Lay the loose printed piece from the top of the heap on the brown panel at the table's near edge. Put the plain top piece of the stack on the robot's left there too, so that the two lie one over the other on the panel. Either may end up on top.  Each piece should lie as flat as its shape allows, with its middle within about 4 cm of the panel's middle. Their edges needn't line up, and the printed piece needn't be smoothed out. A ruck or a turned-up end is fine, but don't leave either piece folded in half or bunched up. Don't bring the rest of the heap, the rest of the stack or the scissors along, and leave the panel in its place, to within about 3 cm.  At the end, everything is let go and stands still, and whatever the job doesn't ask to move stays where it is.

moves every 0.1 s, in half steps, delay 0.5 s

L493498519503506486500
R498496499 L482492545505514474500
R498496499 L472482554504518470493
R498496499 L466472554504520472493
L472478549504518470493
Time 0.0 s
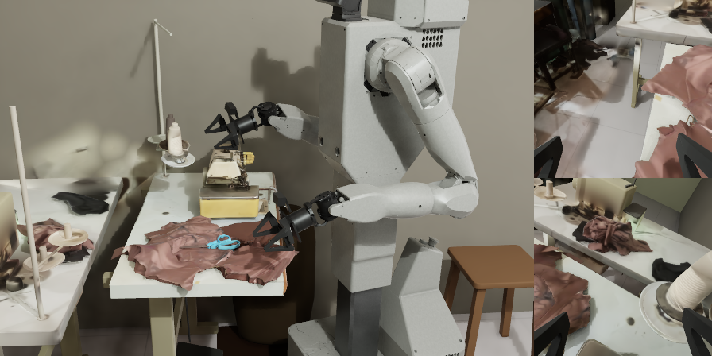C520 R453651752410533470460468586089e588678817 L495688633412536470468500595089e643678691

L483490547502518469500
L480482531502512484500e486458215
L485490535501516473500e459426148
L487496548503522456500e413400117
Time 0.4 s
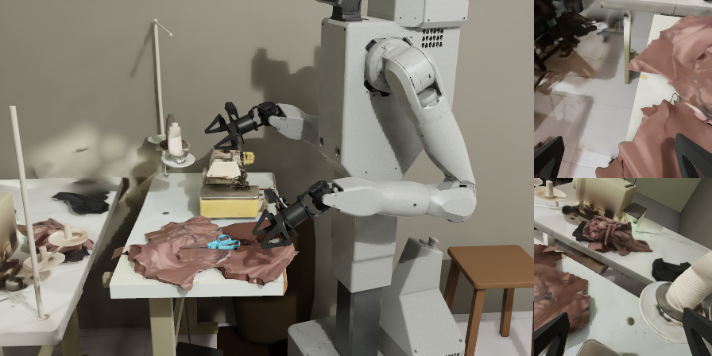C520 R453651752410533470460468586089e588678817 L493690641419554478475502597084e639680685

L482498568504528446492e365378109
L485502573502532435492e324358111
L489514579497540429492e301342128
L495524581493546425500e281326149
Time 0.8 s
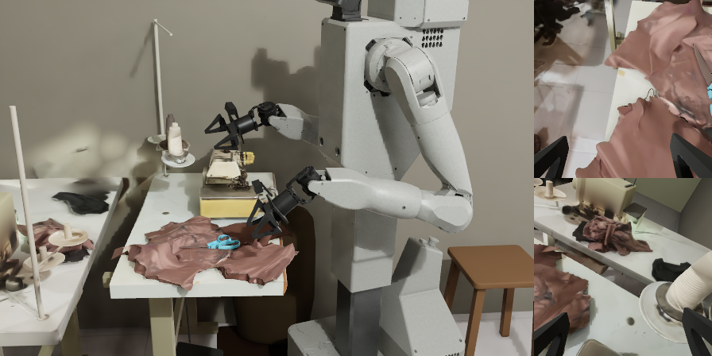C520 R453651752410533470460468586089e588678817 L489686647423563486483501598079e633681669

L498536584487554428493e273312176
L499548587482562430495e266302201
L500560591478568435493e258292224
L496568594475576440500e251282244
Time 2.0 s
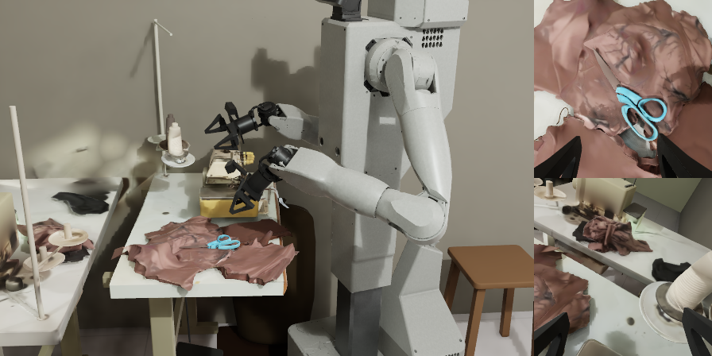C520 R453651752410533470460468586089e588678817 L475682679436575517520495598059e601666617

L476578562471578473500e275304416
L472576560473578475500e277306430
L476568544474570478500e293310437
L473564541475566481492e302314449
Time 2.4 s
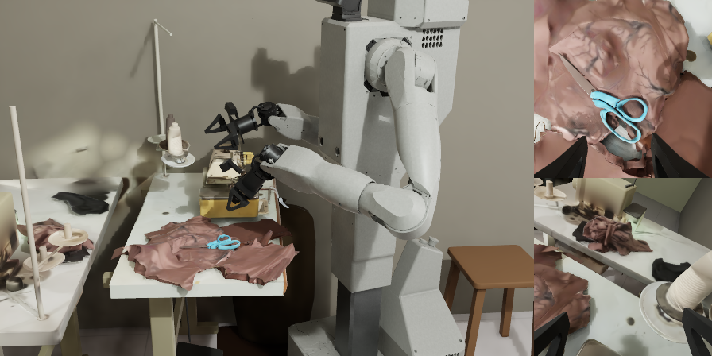C520 R453651752410533470460468586089e588678817 L473684688443578524534496594049e588659609

L472558537476562483492e311322459
L472554530477558486495e324334470
L472546526481554489500e340346479
L471540522482548491500e357362485
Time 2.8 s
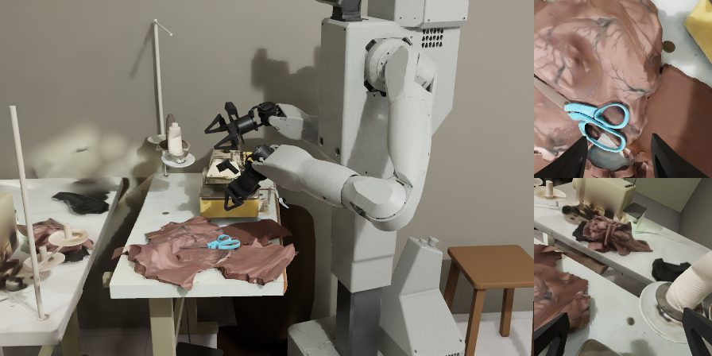C520 R453651752410533470460468586089e588678817 L472688696451581531549497587049e576651604

L471532515483544494500e373378493
L472526513485538495500e392396500
L472518513488532498500e409416506
L474508512492524499500e432438508
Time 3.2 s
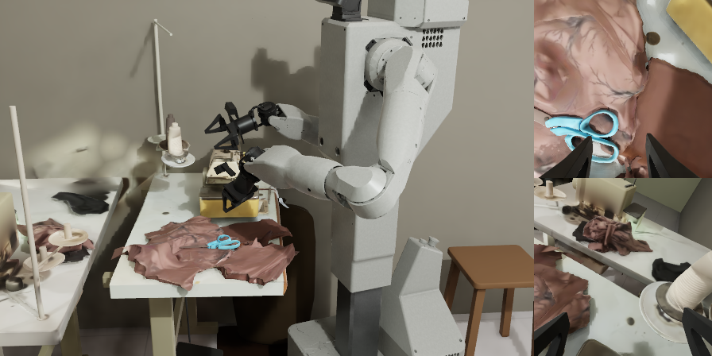C520 R453651752410533470460468586089e588678817 L471692701459584535560497580041e564642601

L480498510496514501500e455462507
L487490508497506503500
L499494510
L507502511
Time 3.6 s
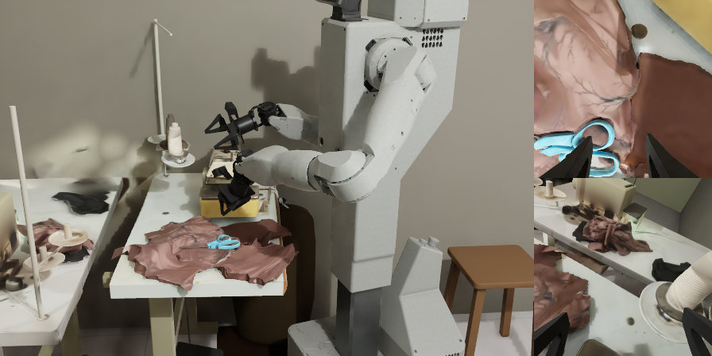C520 R453651752410533470460468586089e588678817 L469697704467587537572498570041e553632600

L506504508
L506502508
L504500506
L502500505
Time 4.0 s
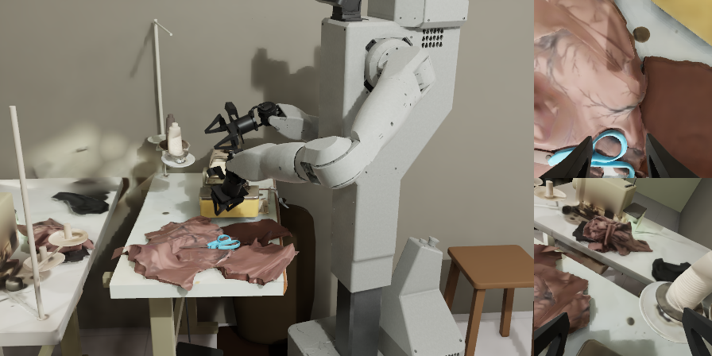C520 R453651752410533470460468586089e588678817 L465696705470588536577500564041e545625601

L501500504
hold
hold
hold
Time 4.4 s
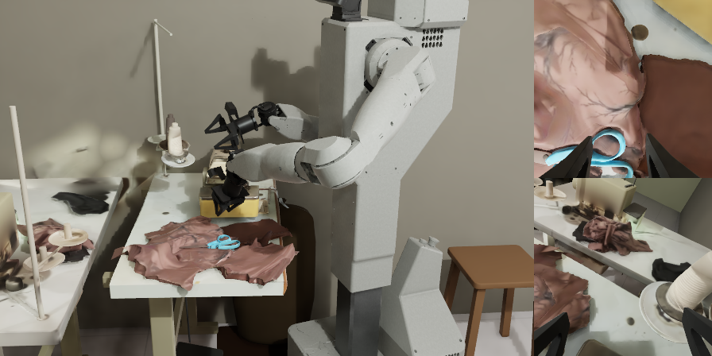C520 R453651752410533470460468586089e588678817 L466697705470588536577500564041e545625601

hold
L501526515500502500500
L502552530500504500500
L505544529
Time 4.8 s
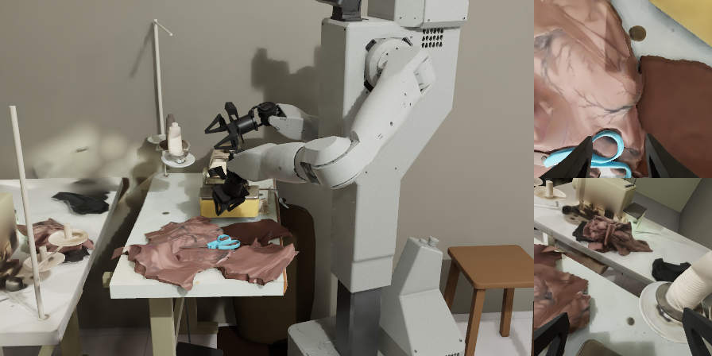C520 R453651752410533470460468586089e588678817 L466697705470588536577500563041e545625601

L508544531503504497500
L501546532503506499500
L493544521e501542526
L498538516e509544522
L508536513
L514538509
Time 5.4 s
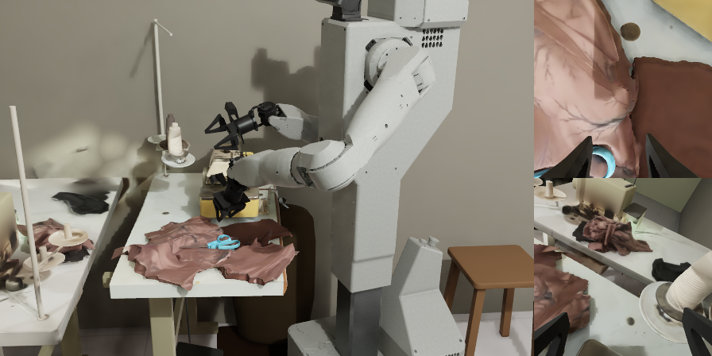C520 R453651752410533470460468586089e588678817 L467705710471588537579500561041e543629605

L499518504500500500460
L497504503502500501460
L502502505503500499473e506508502
L505504504501500498492
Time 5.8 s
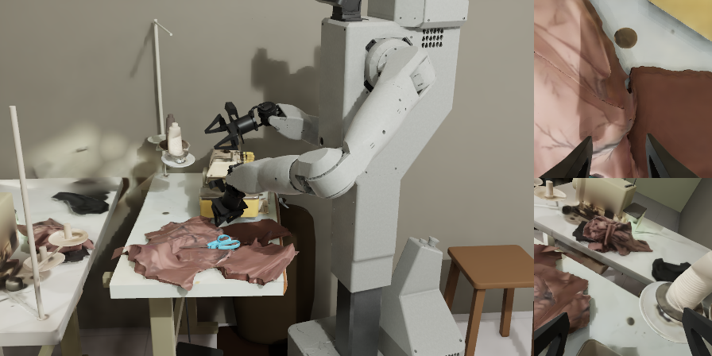C520 R453651752410533470460468586089e588678817 L465712714471588538580501560041e543634609

L504504501501500498492
L503500499500500500492
L502480501
L504464501
